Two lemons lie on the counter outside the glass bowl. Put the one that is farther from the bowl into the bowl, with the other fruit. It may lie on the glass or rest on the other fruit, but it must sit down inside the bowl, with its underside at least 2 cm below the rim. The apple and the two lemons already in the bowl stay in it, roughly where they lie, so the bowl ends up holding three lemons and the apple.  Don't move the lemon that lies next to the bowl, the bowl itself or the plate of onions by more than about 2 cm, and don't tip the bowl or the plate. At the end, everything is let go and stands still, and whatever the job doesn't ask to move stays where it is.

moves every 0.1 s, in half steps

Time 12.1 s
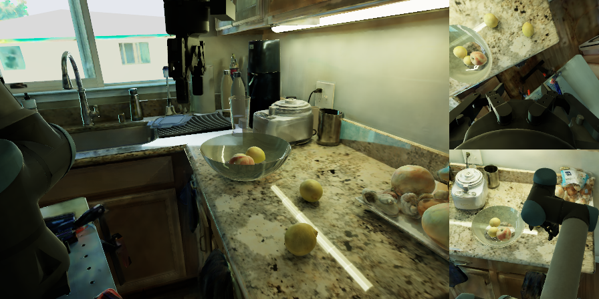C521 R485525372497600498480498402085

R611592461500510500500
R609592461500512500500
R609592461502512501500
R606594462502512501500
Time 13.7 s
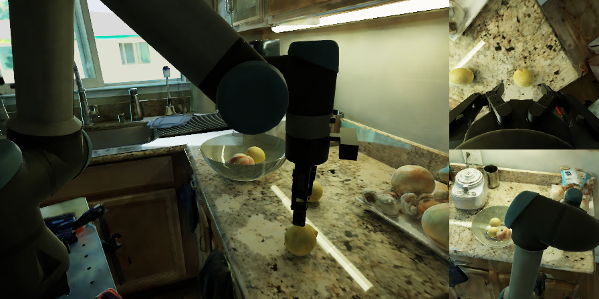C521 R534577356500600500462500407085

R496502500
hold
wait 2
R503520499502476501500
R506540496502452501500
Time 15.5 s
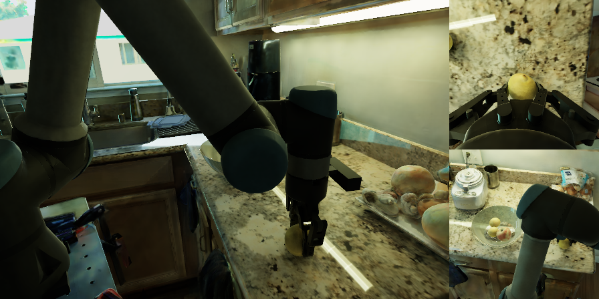C521 R535595355500600500513500401055

R499502502500500500460
R500480504500500500460
R500456509
R498424537500506500490
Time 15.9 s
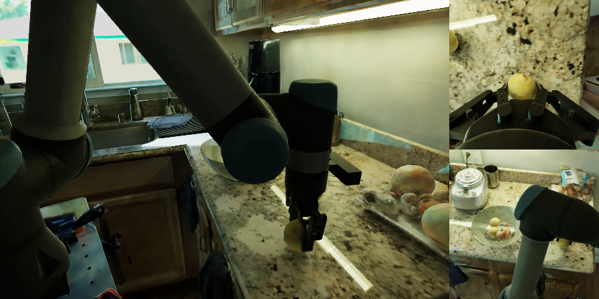C521 R534590357499600501512501401055

R498408561498510499490
R497390591499518497490
R499384601499522497490
R497390620501524498490
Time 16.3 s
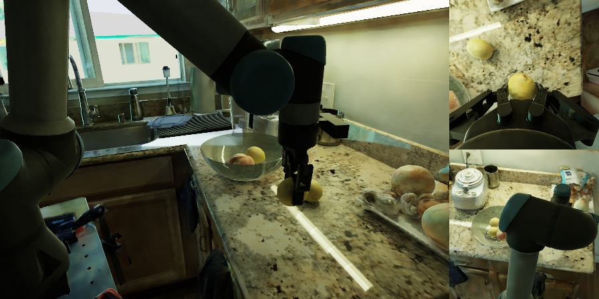C521 R533573372499600500501500400055

R495404628501524498490
R493434642501524498490
R494454650499524497490
R492478658499524497490
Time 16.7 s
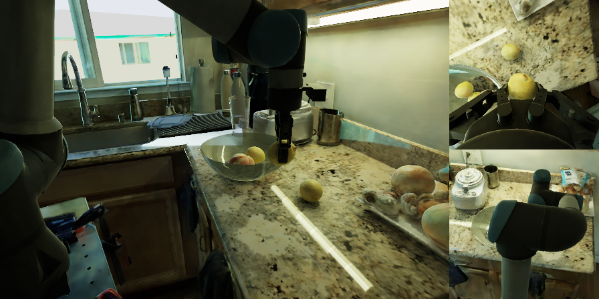C521 R531562398499600500485500401055

R492488658501524498490
R490498659501524498490
R491500657500524500490
R492514640500524500490
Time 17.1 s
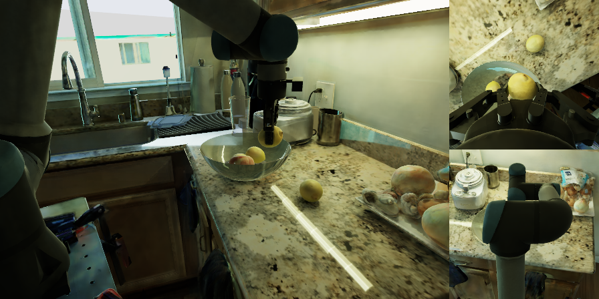C521 R529562426500600500470500404055

R493528618500524500490
R497536582501516498490
R499534559501508498490
R500520529
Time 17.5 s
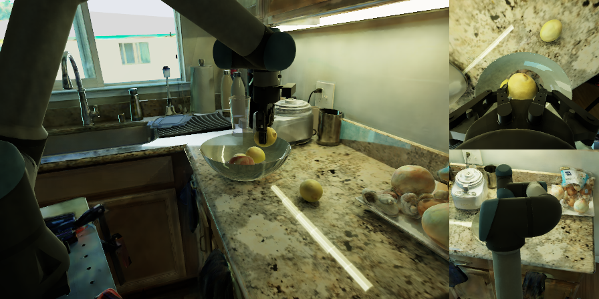C521 R528568440500600500462500408055

R500506513
R503496504
R503496504
R503496504
hold
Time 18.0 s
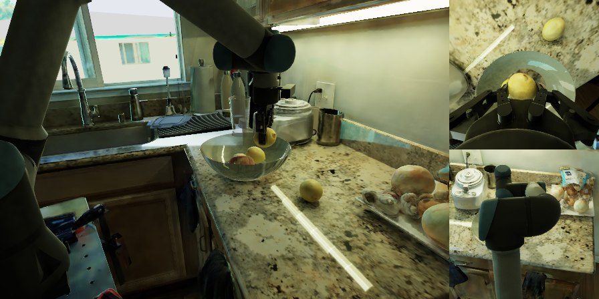C521 R528569441500600500462500408055

hold
R500516500
R500534500
R498556499
R496564498
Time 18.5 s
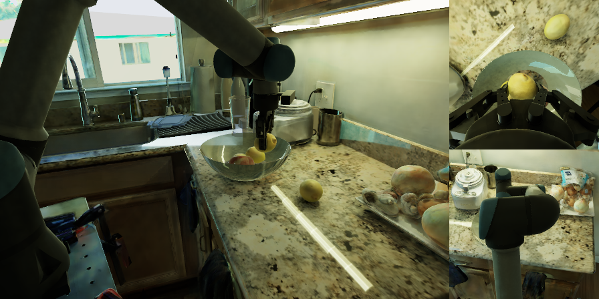C521 R529575441501600501462501408055

R496570498
R496570498
R496560498
R495548497
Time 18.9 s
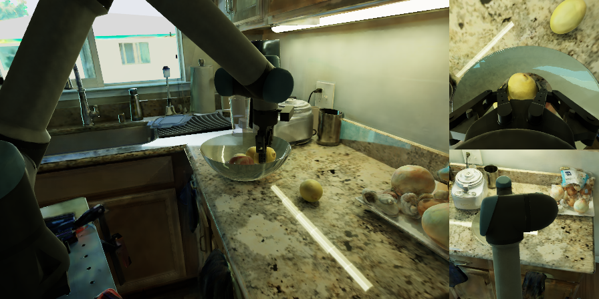C521 R529586441501600501462501408055

R496532498
R496524498
R496512498
R496508498
